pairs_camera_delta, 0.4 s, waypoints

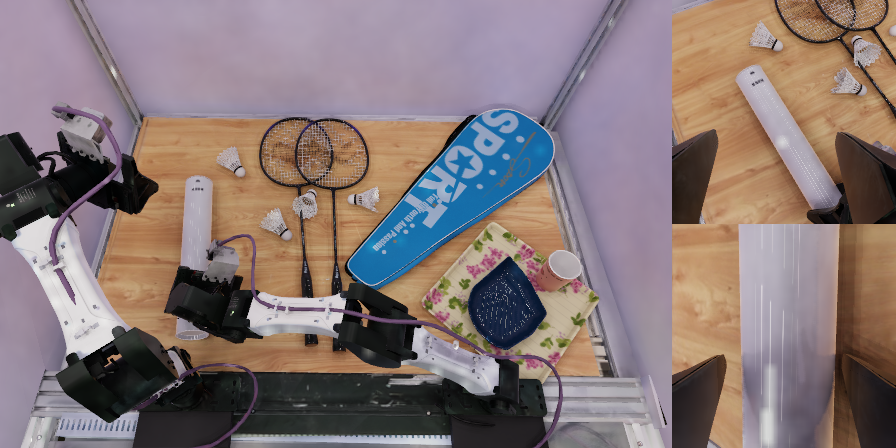R -310 163 990, -49 -26 83, 81 21 55, 87. L -360 -85 799, 39 -48 79, 91 36 -22, 87. Camera 982, 1 -50 -86

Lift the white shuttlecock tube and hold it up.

R: position x=-6 y=-3 z=+11 rotation rx=-0.5 ry=-0.6 rz=-1.3 | L: position x=+0 y=+0 z=+0
